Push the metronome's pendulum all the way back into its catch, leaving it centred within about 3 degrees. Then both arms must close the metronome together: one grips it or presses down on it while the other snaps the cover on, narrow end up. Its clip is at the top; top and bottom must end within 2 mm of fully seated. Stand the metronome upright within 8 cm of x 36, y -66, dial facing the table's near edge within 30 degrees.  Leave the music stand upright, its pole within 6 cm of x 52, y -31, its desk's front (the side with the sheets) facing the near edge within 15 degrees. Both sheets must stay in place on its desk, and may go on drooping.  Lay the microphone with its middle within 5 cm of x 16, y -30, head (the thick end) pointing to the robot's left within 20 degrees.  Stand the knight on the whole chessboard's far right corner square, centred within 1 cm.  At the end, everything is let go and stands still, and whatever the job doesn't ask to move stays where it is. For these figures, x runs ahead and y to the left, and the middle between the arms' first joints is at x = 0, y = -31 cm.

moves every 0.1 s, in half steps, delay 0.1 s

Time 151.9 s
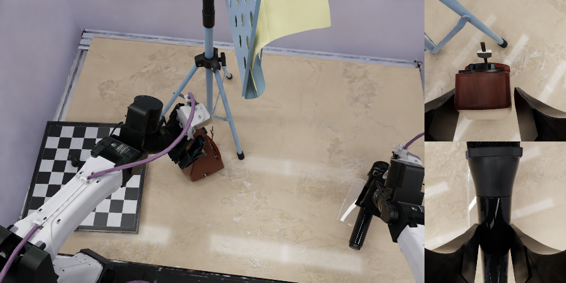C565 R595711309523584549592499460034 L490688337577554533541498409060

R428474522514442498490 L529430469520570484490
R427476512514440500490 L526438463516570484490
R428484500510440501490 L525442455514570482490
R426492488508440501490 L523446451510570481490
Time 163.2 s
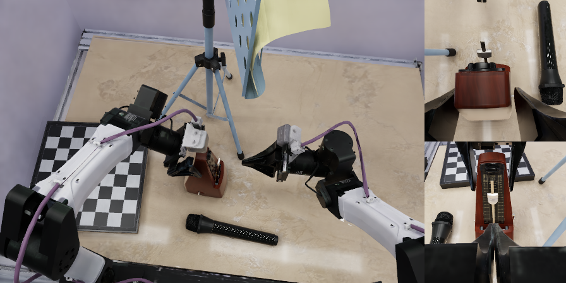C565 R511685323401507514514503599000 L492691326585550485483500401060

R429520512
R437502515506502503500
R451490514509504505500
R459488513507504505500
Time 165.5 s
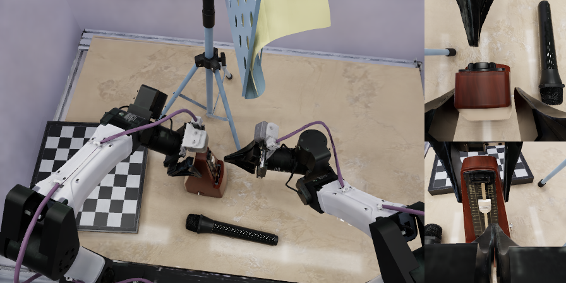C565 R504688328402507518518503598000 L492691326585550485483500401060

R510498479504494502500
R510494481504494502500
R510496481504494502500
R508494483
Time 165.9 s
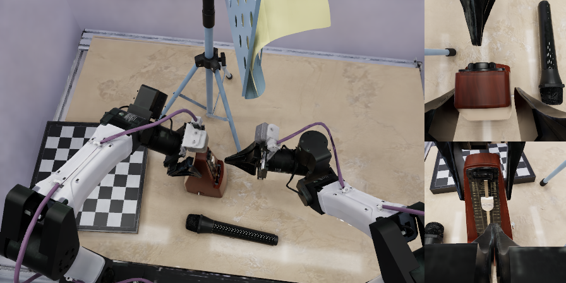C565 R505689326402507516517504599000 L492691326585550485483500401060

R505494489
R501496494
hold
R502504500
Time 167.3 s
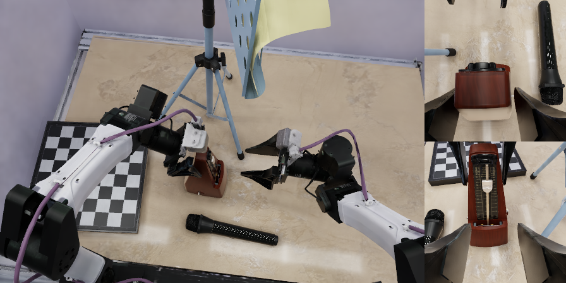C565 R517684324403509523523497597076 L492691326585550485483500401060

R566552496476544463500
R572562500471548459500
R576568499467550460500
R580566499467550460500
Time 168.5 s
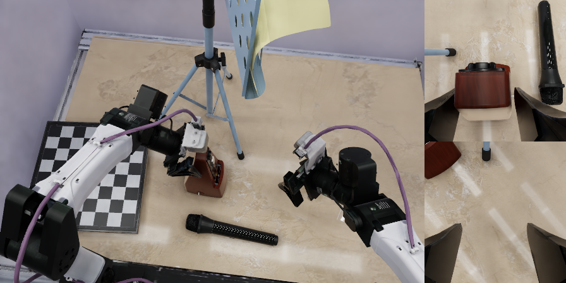C565 R546697322448561560575500566077 L492691326585550485483500401060

R582522497463554476500
R582524495461554478500
R582528495458554481500
R582528493458554483500
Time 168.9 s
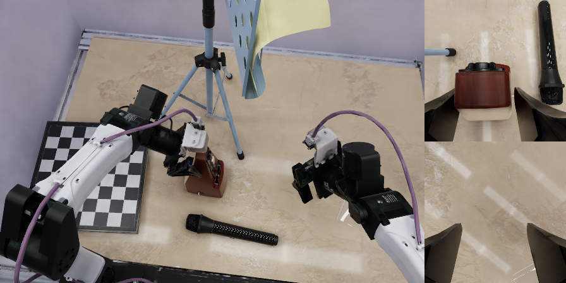C565 R557699322468574559588500547077 L492691326585550485483500401060

R581526491456554483500
R579524487456552485500
R577522487456552487500
R577522483456552489500
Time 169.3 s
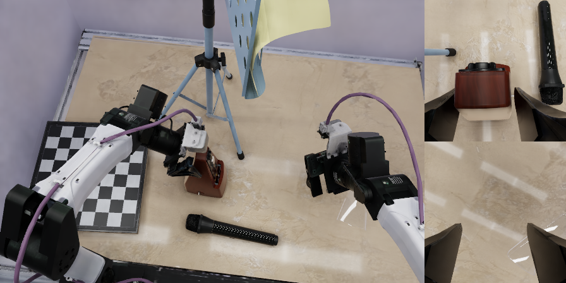C565 R568703321485585550596501526077 L492691326585550485483500401060

R574522481455552491500
R574522481455552493500
R572520480455550495500
R572520478455550497500
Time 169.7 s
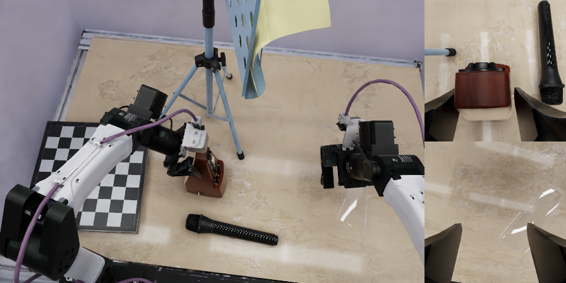C565 R579706321497594535600502503077 L492691326585550485483500401060

R570518476454550499500
R564516477456546501500
R546512477464536500500
R537512476468530500500
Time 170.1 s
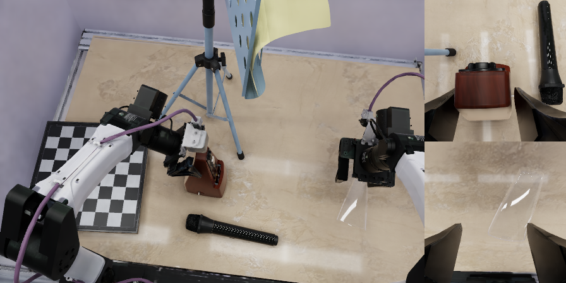C565 R589708320500598519598503482077 L492691326585550485483500401060

R529508476470526501500
R532506482472526501500
R528508483474524501500
R522506481478520501500
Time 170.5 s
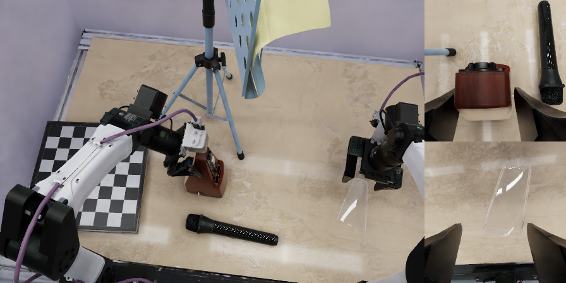C565 R594709319500599511596503471077 L492691326585550485483500401060

R518504482478516501500
R516504484480516500500
R518504486478516503500
R518506484478516503500
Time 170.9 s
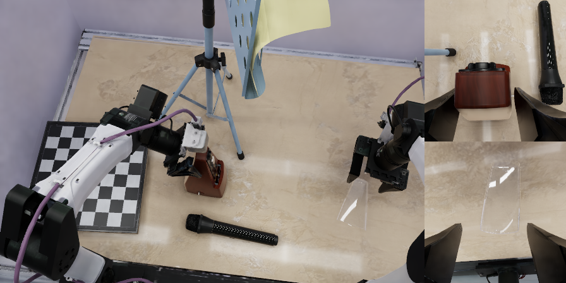C565 R596710319500600507594503466077 L492691326585550485483500401060

R513504486482514502500
R504502485484510500500
R498500486486506500500
R499500488488506499500
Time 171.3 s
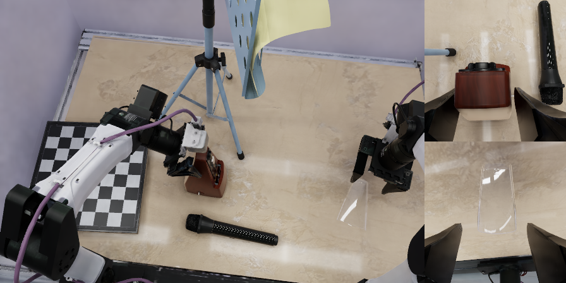C565 R598710318499600504593502462077 L492691326585550485483500401060

R499500490488506499500
R499500490488506499500
R499500490490504499500
R501502490492502499500
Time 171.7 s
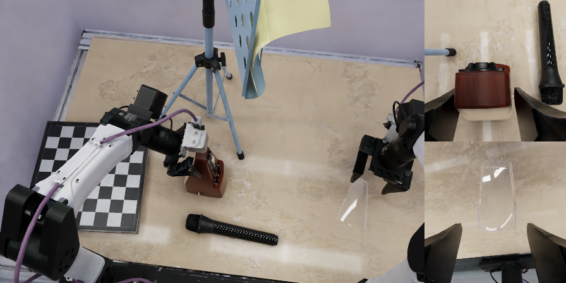C565 R598710318498600501592502460077 L492691326585550485483500401060

R501500492494500499500
hold
hold
hold
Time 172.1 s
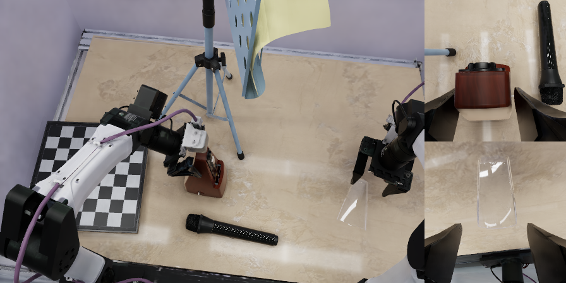C565 R598710317499600498592500460077 L492691326585550485483500401060

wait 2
R498526500502496500500
R498548500
R500552498
R500558498500494500500
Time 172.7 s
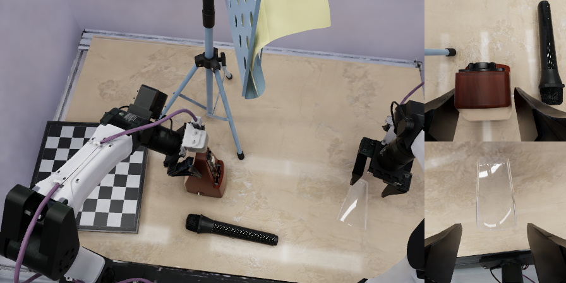C565 R597714316499600498592500460077 L492691326585550485483500401060

R502554502502494500500
R502544502502494500500
R500542500502494500500
R500536500502494500500
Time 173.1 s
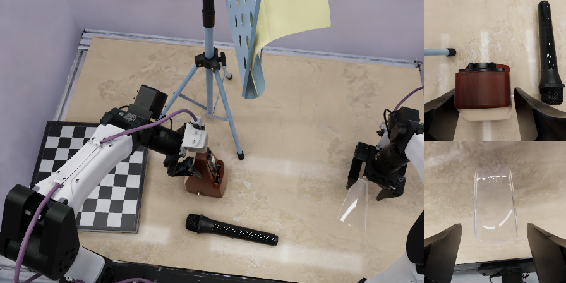C565 R598719316499600497592500461077 L492691326585550485483500401060

R500536498502494500500
R500530496
R500530496
R500528496
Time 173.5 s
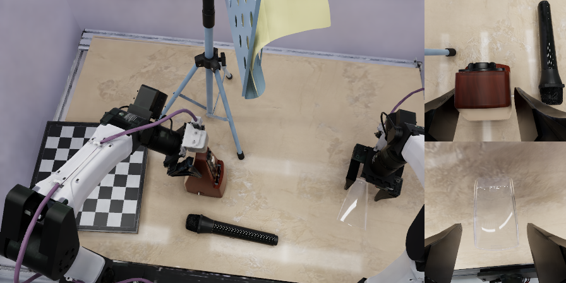C565 R598722317499600498592500461077 L492691326585550485483500401060

R500532496
R499532494
R499528494
R499520494
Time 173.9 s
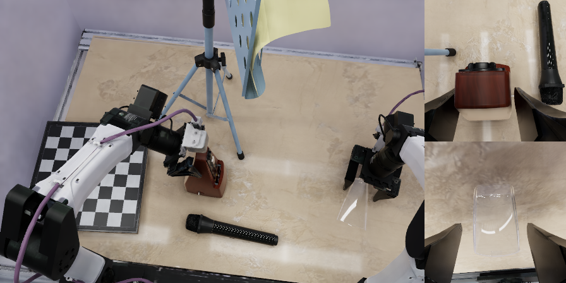C565 R598725317499600498592500461077 L492691326585550485483500401060

R499516494
R499514492
R499514492
R499514490
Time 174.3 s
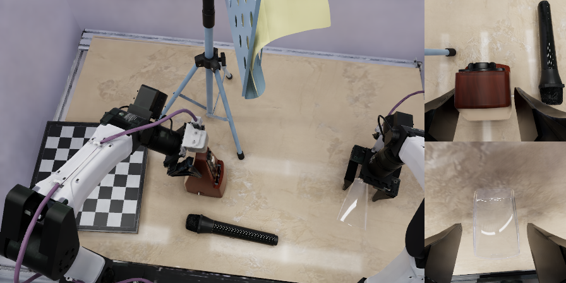C565 R598725317499600499592500461077 L492691326585550485483500401060

R499510492
R500506498
hold
hold
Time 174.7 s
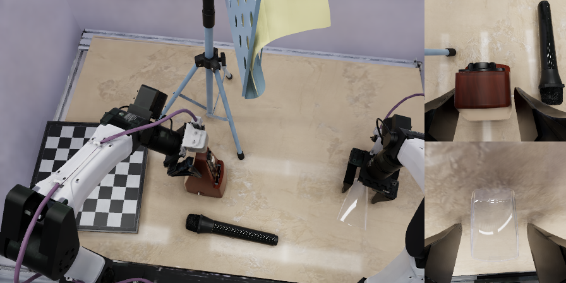C565 R598726316499600498593500463077 L492691326585550485483500401060

hold
hold
hold
R500500498500500500460
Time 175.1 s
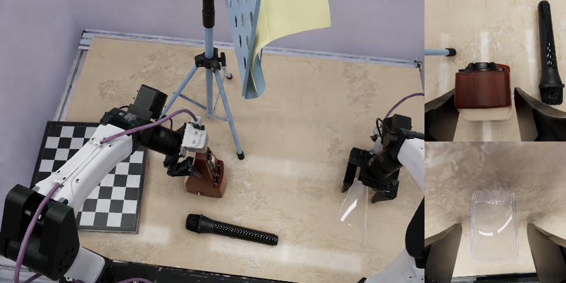C565 R598727316499600499593500463077 L492691326585550485483500401060

R500500498500500500460
R500500498500500500460
R500498500500502500460
R500498500500500500460
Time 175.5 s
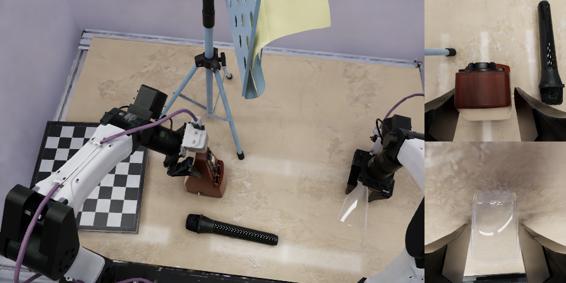C565 R598727316499600498593500463056 L492691326585550485483500401060

R500498500500500500460
R498470500
R498440500
R488420503508494497490
R479402508513486494490
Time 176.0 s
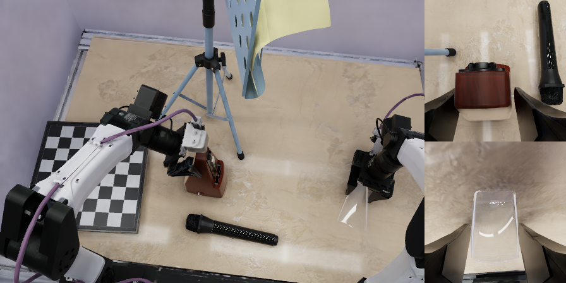C565 R597725316499600496593500464056 L492691326585550485483500401060

R463408510525476493490
R453420511529468493490
R447442510533464492490
R442460505533460492490
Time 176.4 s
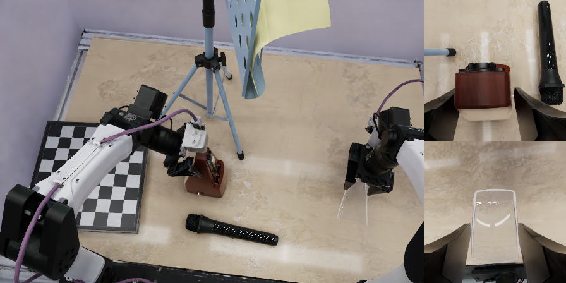C565 R590713317501600509597501478056 L492691326585550485483500401060

R441468511536460494490
R442466523542460495490
R445464531546460499490
R443462531546458501490
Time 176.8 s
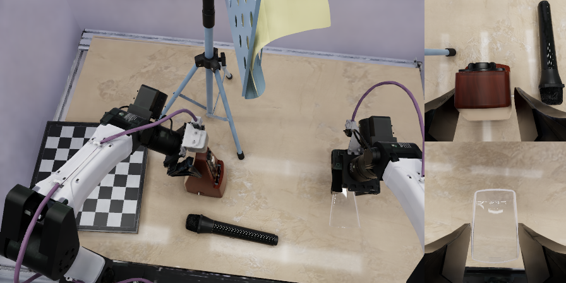C565 R580711315500597522600500499056 L492691326585550485483500401060

R439462531547458505490
R433460534547456507490
R429460534546456511490
R426458535546456513490
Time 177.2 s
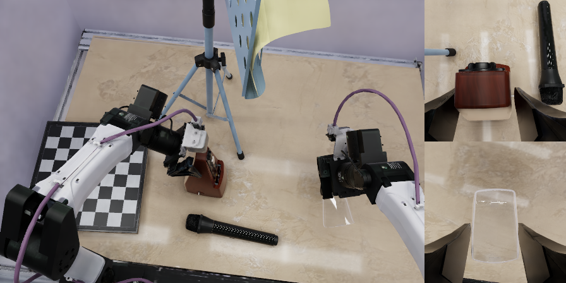C565 R571708315494592538598498520056 L492691326585550485483500401060

R424458535546454517490
R421456533546454519490
R417454534547452523490
R416450536545452525490
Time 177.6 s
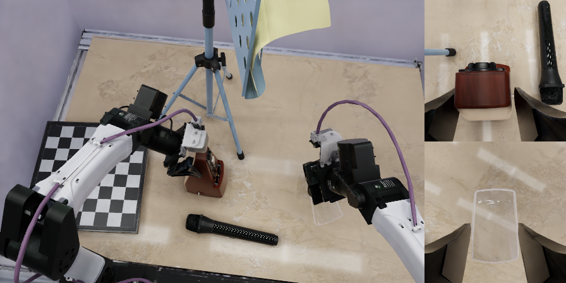C565 R562705316480585549592499539056 L492691326585550485483500401060

R413448534545452527490
R411446532544450529490
R409444531544450533490
R407440529544448535490
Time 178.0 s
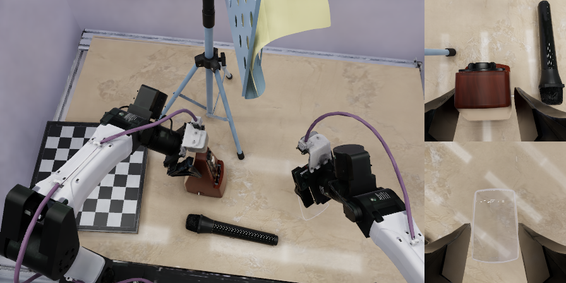C565 R552703318462575554582501557056 L492691326585550485483500401060

R406438527543448537490
R404434525543446537490
R404432523543446539490
R404434519541446540490
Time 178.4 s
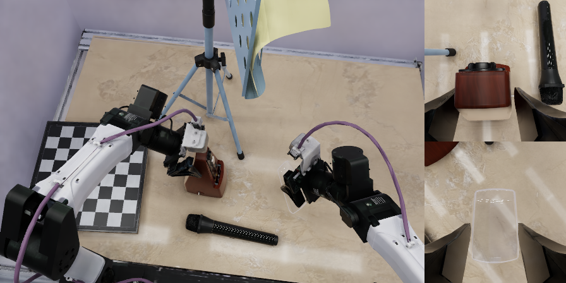C565 R541699320441561553568503573056 L492691326585550485483500401060

R403440515537446542490
R405440513533446542490
R405438511531444545490
R406434509531444545490
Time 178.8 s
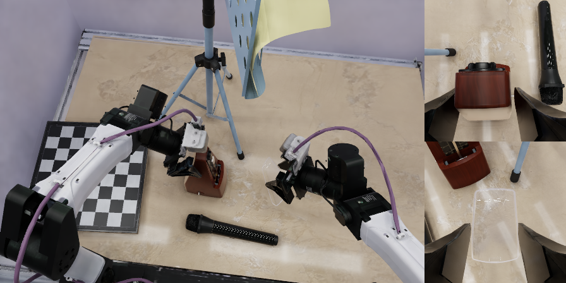C565 R530697321423546544551505586056 L492691326585550485483500401060

R406432507532444547490
R408426505530444547490
R410426504527450545490
R412426504525458539490
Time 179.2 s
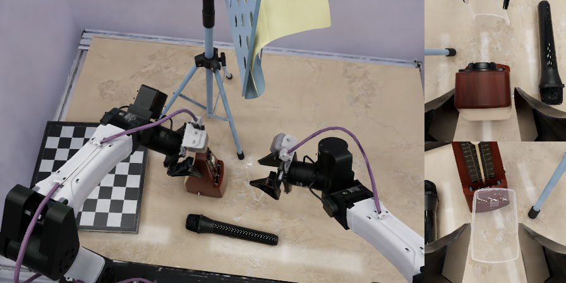C565 R519696322409530528531507595056 L492691326585550485483500401060

R432424508524468531490
R441426511523476526490
R449434514521482522490
R451446512516486518490
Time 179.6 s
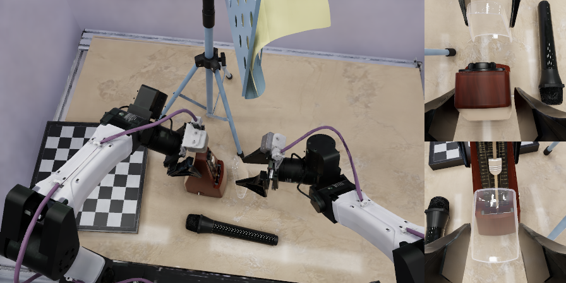C565 R511693322404520520521505598056 L492691326585550485483500401060

R461454509512488517490
R467456510512490513490
R471454513514492513490
R469456514513492511490
